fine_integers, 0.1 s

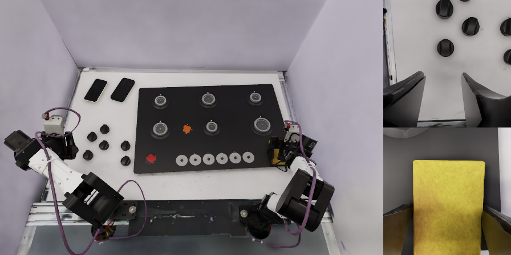R 269 -400 44, 69 2 -72, 0 -100 -2, 85. L 192 462 172, 71 -1 -71, 1 -100 2, 46. Camera -166 5 992, 50 -1 -87, 3 -100 2
26862,-39962,4361,-28942,167,-11655,8550,19192,46248,17181,28892,204,11965,4573

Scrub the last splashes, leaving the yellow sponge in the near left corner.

27243,-40073,5468,-28671,67,-12658,8572,19192,46243,17179,28892,198,11962,4628
